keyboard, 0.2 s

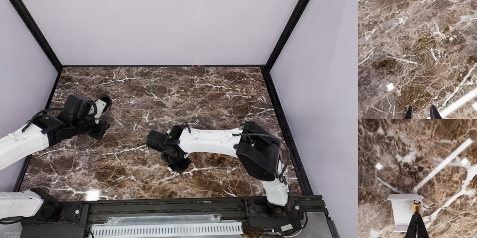R 8 814 277, 1 100 0, 72 -1 -69, 0. L -268 702 401, 27 81 51, 88 0 -47, 21. Camera 838, 2 85 53, 100 -2 0

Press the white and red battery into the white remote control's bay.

L> x1
